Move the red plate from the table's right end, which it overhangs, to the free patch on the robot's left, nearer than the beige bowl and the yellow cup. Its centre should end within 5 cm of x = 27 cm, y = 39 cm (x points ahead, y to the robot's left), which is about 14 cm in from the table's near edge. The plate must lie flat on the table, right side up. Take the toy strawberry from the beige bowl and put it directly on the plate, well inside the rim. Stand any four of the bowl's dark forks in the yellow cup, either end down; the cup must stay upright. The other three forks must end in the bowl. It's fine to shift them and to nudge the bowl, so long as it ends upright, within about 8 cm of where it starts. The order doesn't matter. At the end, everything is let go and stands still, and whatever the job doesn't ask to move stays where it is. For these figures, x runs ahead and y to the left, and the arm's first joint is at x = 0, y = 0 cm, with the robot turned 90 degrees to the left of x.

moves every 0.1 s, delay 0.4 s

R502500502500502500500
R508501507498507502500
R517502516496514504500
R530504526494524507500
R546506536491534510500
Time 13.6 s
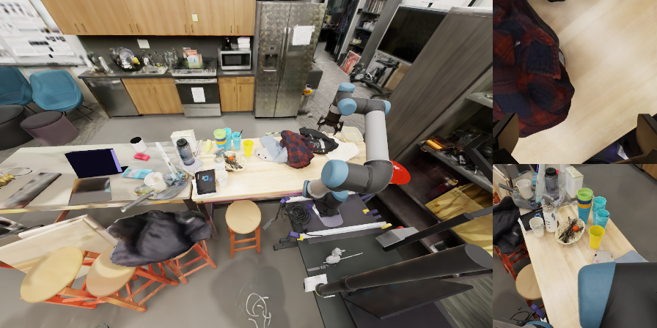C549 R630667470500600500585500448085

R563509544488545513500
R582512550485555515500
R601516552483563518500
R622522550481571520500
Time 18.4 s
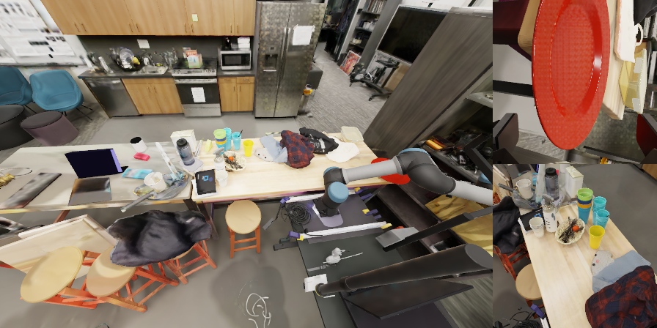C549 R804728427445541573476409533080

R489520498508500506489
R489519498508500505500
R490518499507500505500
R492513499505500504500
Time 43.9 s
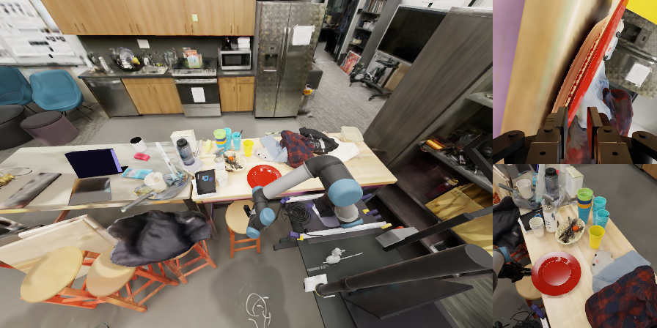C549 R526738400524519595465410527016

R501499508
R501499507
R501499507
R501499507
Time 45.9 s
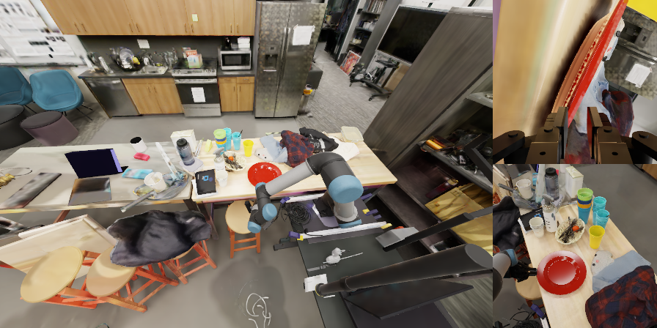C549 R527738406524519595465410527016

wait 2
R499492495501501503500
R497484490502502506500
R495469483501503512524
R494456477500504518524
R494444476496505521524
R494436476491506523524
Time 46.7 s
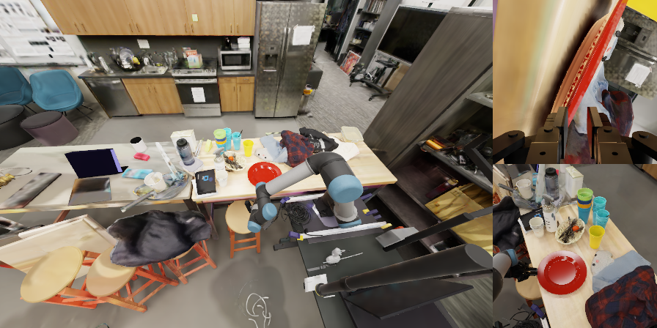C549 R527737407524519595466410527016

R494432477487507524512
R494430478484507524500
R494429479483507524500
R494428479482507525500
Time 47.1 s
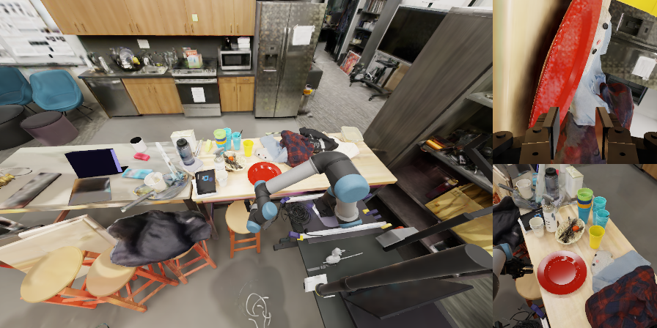C549 R526727402524524594480406529040

R496445484487505519500
R497461488491503513500
R498477493495502508500
R498488496497501504500
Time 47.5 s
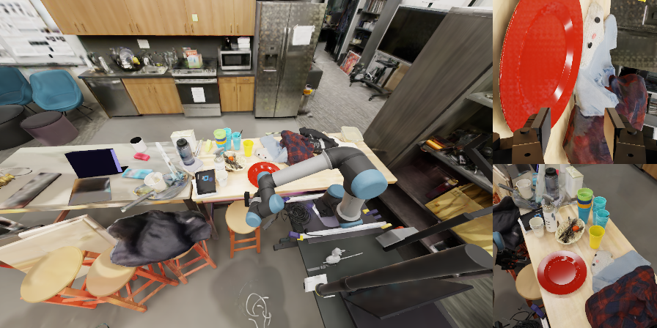C549 R525710397524541588501409542040

R499494497
R499497498
R499498498
hold
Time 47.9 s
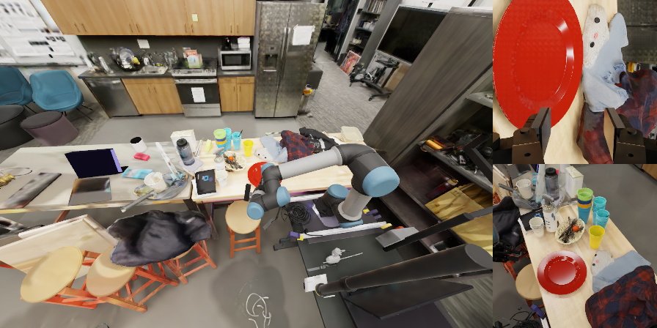C549 R524701395521549584511413548040

hold
hold
hold
hold
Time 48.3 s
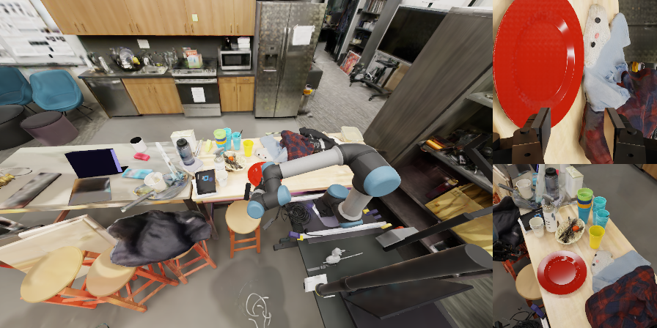C549 R524700394521550584513414549040

hold
R499502503499502502500
R494502510496507508500
R485502521491514517500
R474500534486521529500
R461495548482528540500
R449487561479532549500
R439476572478534556500
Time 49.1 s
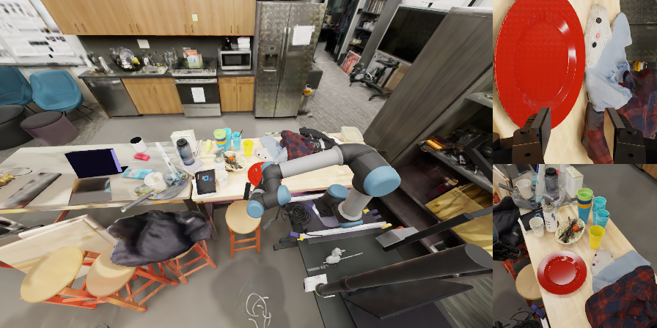C549 R523701395522553582517415550040

R433464581478533560500
R433453585481530560500
R438445585484526556500
R449444577488520549500
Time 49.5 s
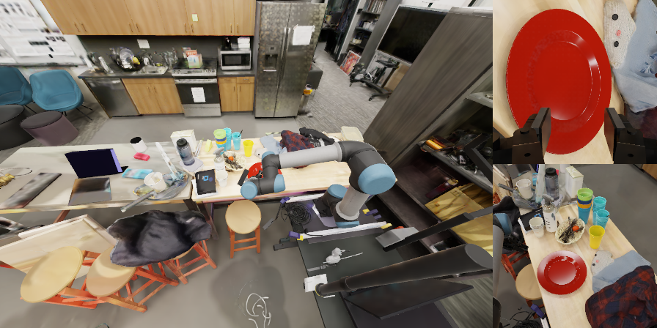C549 R514700406519572567555436554040

R463452561492515537500
R477465541496509525500
R487478525498505514500
R494487513499503508500
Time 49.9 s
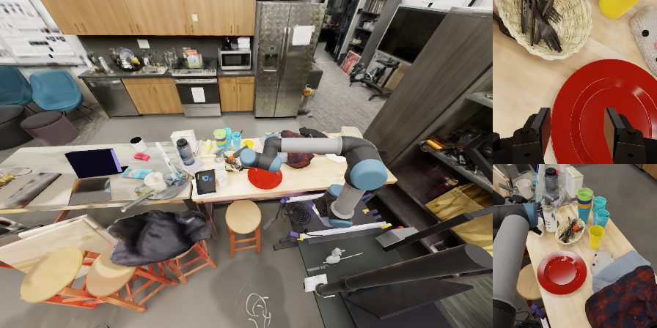C549 R498690426495585552588479543040

R497493507500501504500
R499496504
R499497503
R500498502
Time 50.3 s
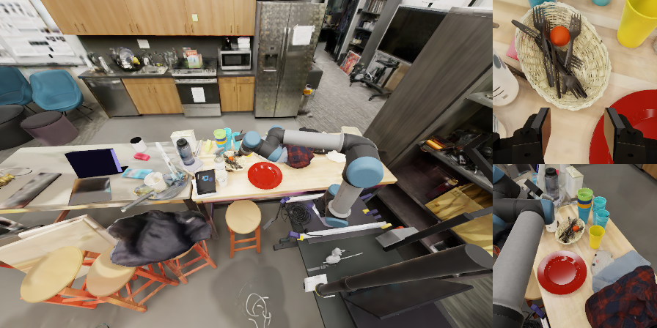C549 R492682435482585549593498537040

hold
hold
hold
hold
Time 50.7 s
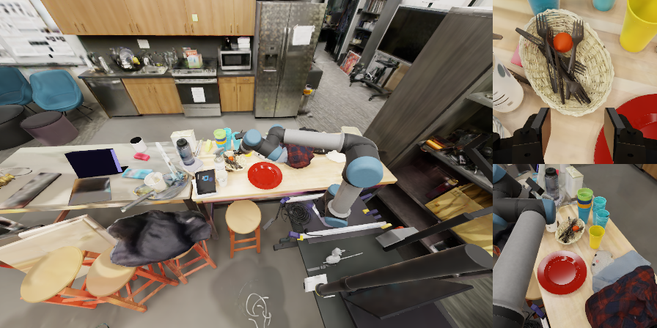C549 R491681436480585550593500536040

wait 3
R490526508496498497500
R471581527489493494500
R457635545481488491500
R462624542483489492500
R473596532487491495500
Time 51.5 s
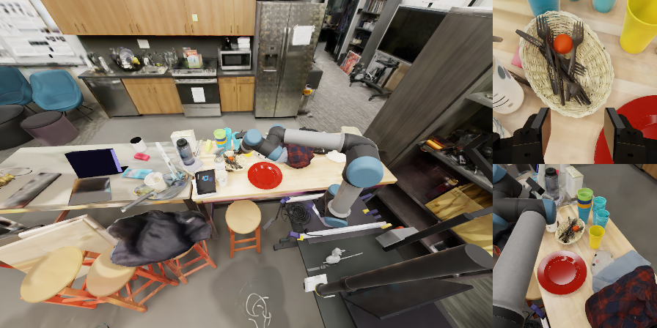C549 R491681436480585549593500536040

R480584528488492496500
R488557518492495498500
R492540513495497498500
R495524508497498499500
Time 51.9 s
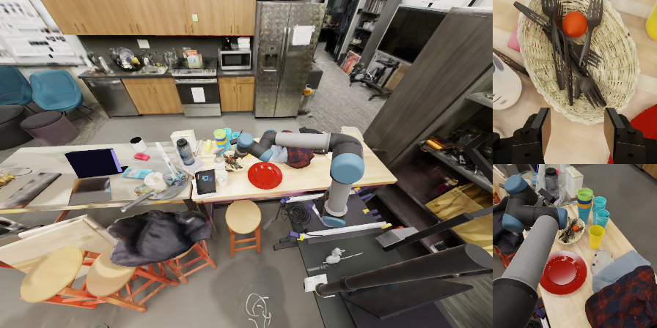C549 R482707445483591537590499544040

R497514504
R498508502
R499505501
R499504501
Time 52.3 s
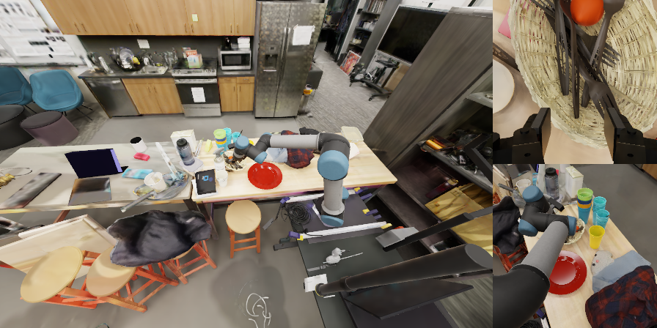C549 R480719449483594531588500548040

R500502501
hold
hold
hold
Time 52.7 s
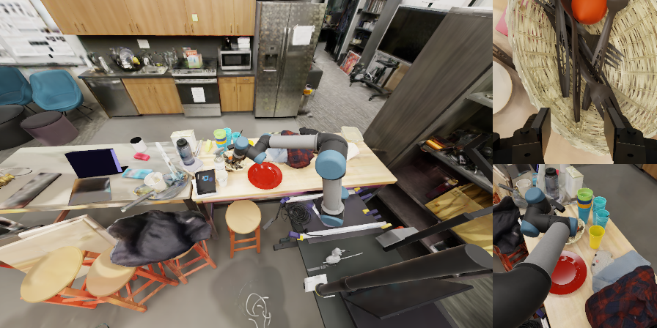C549 R479721449483594530588501548040

hold
R499504501500500500477
R498510503500500500477
R497515504500500500477
R497517505
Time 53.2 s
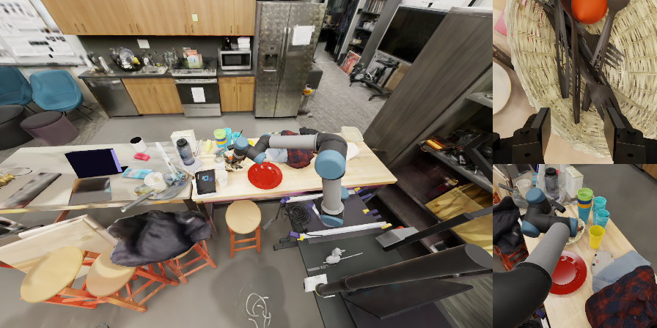C549 R479722450483594530588501548040

R497518506500500500489
R497517506
R497516505
R497515505
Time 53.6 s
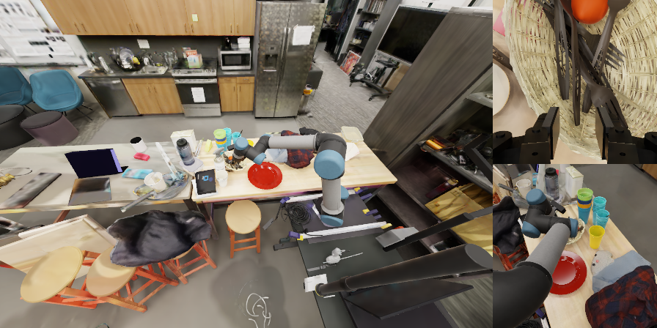C549 R479724450483594530588500548017

R498511503
R498510503
R498509503
R498509503
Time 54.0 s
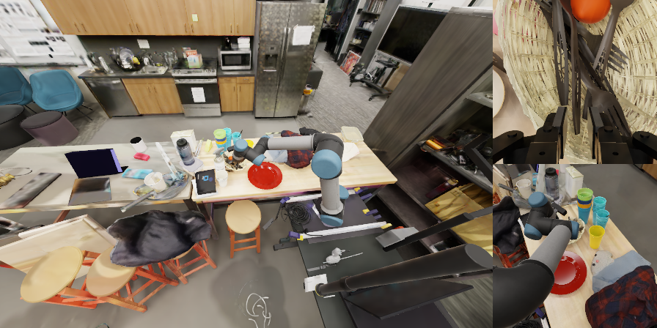C549 R478728452483594530588500548017

R498509503
R498509502
R499508502
R499507502
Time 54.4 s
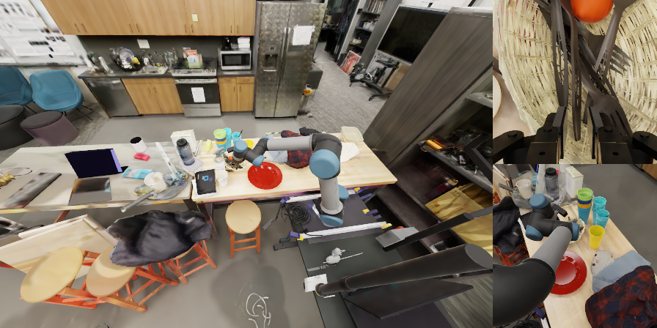C549 R478730452483594530588500548017

R499507502
R499506502
R499506501
R499505501
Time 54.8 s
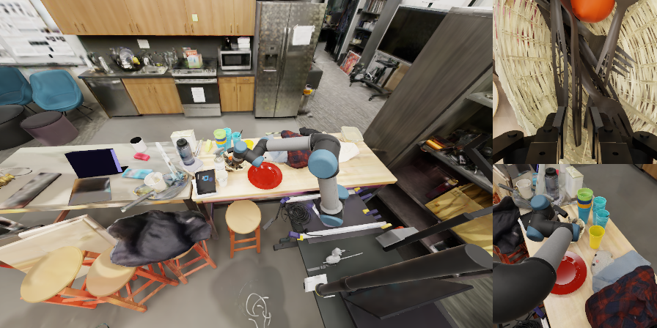C549 R477732453483594530588500548017

R499505501
R499504501
R499504501
R499504501
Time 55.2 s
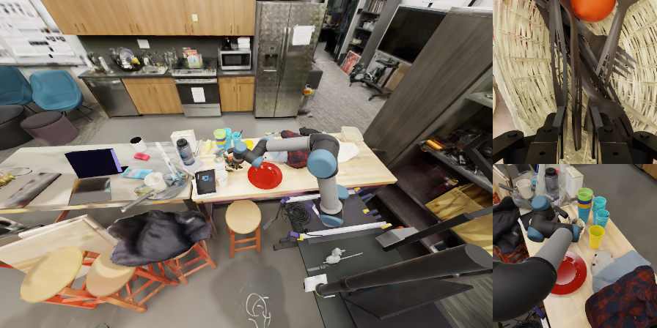C549 R477734453483594530588500548017

R499504501
R499504501
R499505501
R499505502
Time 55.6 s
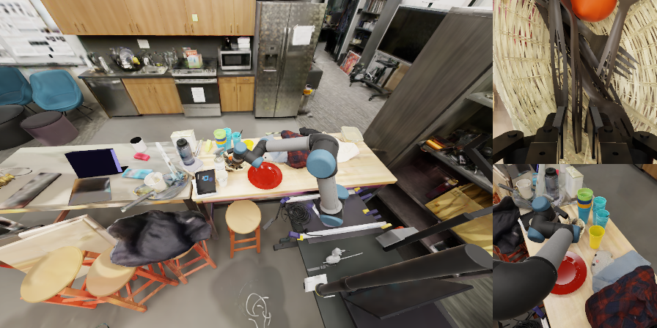C549 R477734454483594530588500548017

R499504501
R500503501
R500502501
hold
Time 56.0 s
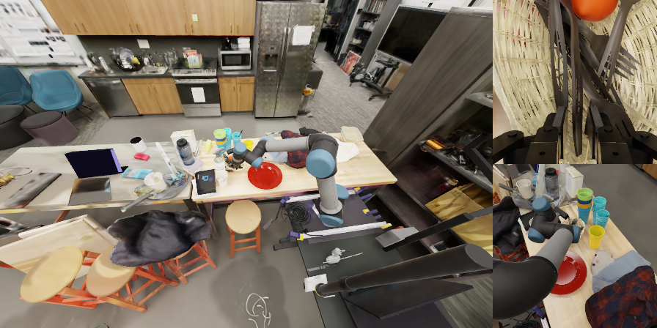C549 R477735454483594530588500548017

hold
hold
hold
hold
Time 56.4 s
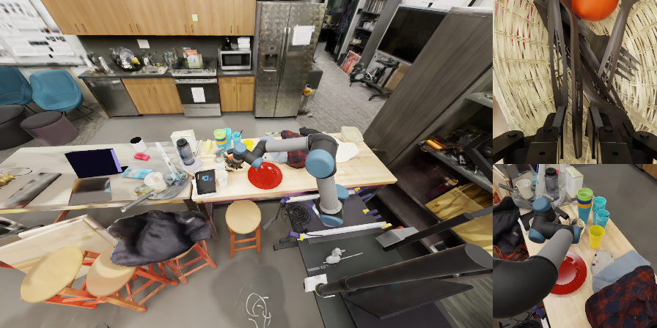C549 R477736454483594530588501548017

R500500500500500500483
R500500499500500500483
R500500500500500500483
hold
R500499500500500500494
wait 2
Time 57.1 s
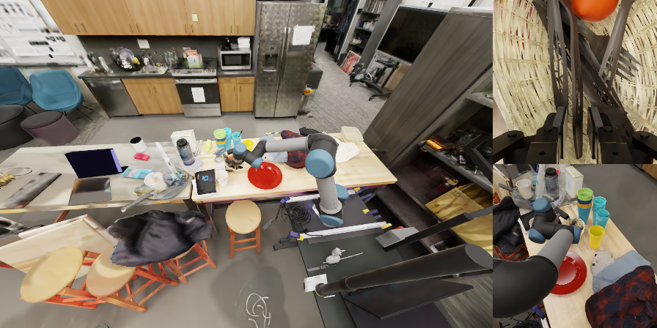C549 R477736454483594530588500548006

hold
hold
hold
hold
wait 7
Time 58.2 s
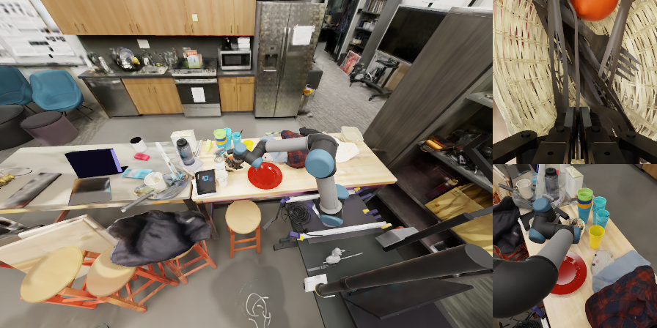C549 R477736454483594530588500548004

hold
R501494499
R503489498
R506474495
R509460492
R511444489
R512432487
R516424491
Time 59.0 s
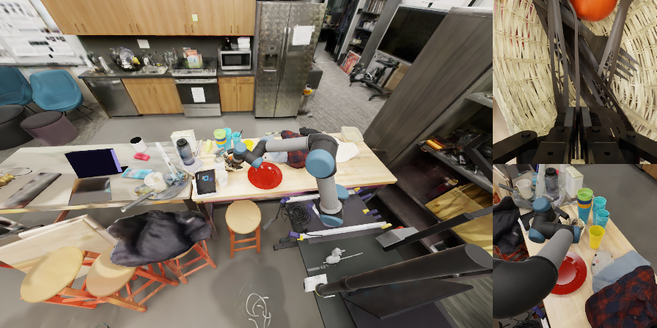C549 R477735454483594530588500548004

R518419496
R522418504
R524418510
R526419514
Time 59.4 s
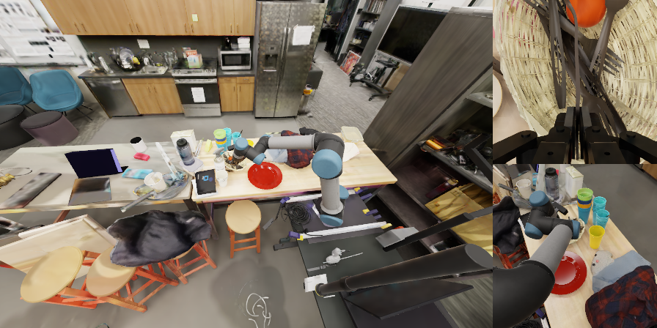C549 R480721452483594529588500548004

R527419517
R528419518
R528420519
R522439514
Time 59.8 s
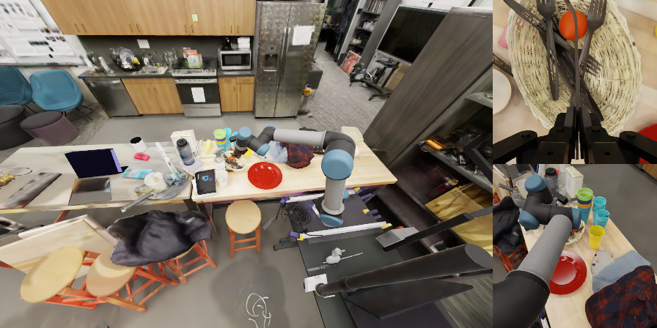C549 R485702453483594530588500548004

R515458510
R509476505
R505488503
R502495501
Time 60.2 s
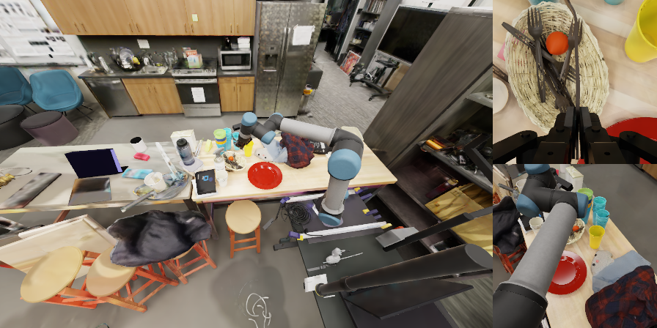C549 R491683457483594530588500548004

R501498501
hold
hold
hold
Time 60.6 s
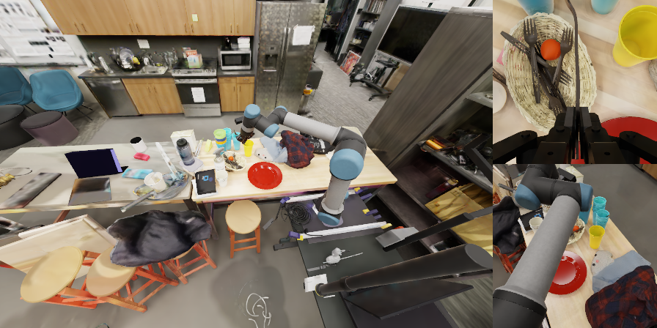C549 R493677459483594530588500548004

hold
R500502500499501501497
R500506501495504502497
R500511504489508504497
R499518506482514507497
R499523509474520509497
R498526511467526511497
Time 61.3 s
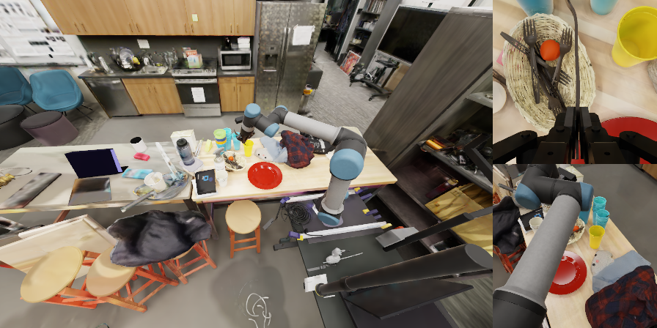C549 R493677459483594529588501548004

R498526514461532513497
R497522518455537514497
R497515522451541514497
R496507528447544515497
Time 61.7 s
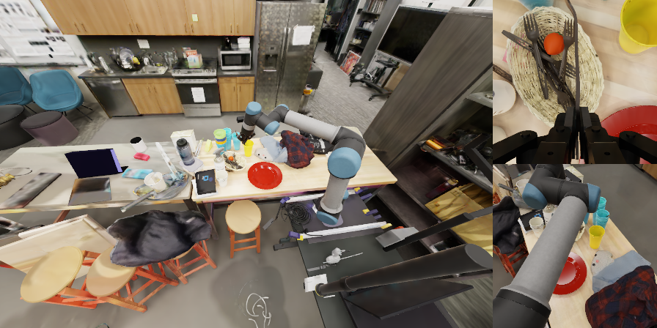C549 R493680460480597516593513535004

R496497534445546515497
R497487541443547515497
R499479548443546514497
R501472554445544514497
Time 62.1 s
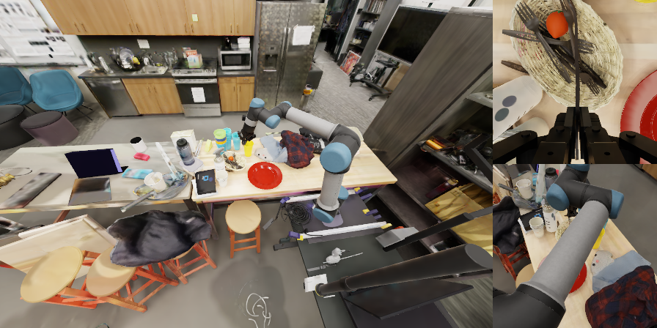C549 R493685464469594487595531497004

R504468558448541513497
R506467559452537512497
R508469556458532511497
R508473549465525509497
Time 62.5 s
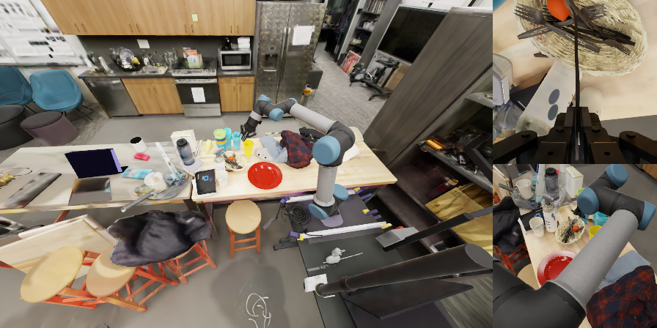C549 R492682474448577462580528447004

R507480538474518507497
R505488526483511504497
R503495516490506502497
R501499509495503501497
